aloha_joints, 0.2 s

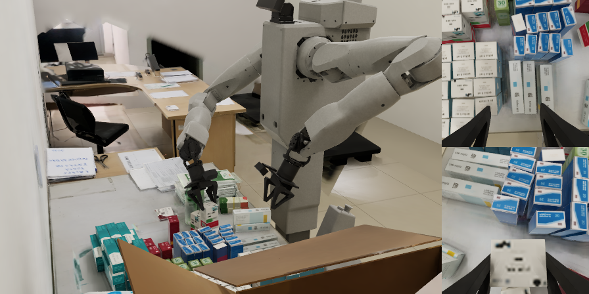R joints -52 -13 80 80 -18 -34 47, 483 252 149, -14 60 -79, 97 23 0, 50. L joints 34 108 -76 -132 100 15 -24, 339 450 231, 49 -2 -87, -3 -100 0, 52. Camera 960 1702 925, -32 -88 -34, -94 34 0
[0.588, 1.877, -1.322, -2.302, 1.749, 0.267, -0.427, 0.58, -0.910, -0.223, 1.400, 1.390, -0.313, -0.591, 0.818, 0.56]

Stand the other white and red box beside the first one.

[0.588, 1.877, -1.322, -2.302, 1.749, 0.267, -0.427, 0.58, -0.891, -0.212, 1.425, 1.362, -0.293, -0.586, 0.793, 0.50]
